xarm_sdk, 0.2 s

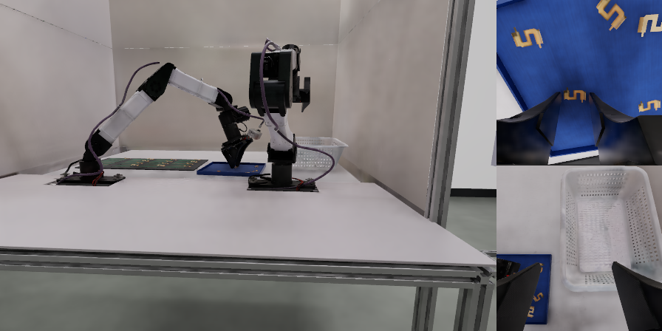R 233 -332 236, 90 -7 -43, -8 -100 0, 94. L 238 -134 22, -14 -39 -91, -95 30 1, 39. Camera -890 -273 226, 98 8 -18, 8 -100 0
right.set_servo_cartesian([232.9, -331.6, 236.4, -179.7, -64.5, -4.5])
right.set_gripper_position(848)
left.set_servo_cartesian([237.7, -134.4, 22.0, 179.1, -24.2, -107.3])
left.set_gripper_position(354)

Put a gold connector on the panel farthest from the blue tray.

right.set_servo_cartesian([232.8, -331.8, 236.5, -179.7, -64.5, -4.6])
right.set_gripper_position(845)
left.set_servo_cartesian([238.0, -135.1, 22.0, 179.5, -23.9, -107.4])
left.set_gripper_position(298)
